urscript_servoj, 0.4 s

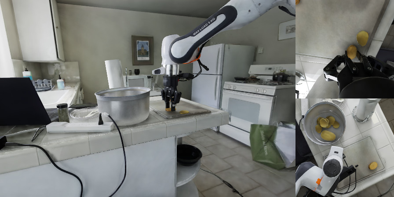R joints -3 23 11 -101 -5 124 -63, 650 70 31, 0 0 -100, -95 31 0, 42. Camera 219 692 243, 67 -71 -21, -73 -68 -3
servoj([-0.0575, 0.4092, 0.1856, -1.7613, -0.0937, 2.1702, -1.1080])
rq_move(133)

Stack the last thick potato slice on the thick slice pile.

servoj([-0.0551, 0.3771, 0.1861, -1.7554, -0.0901, 2.1360, -1.0995])
rq_move(159)
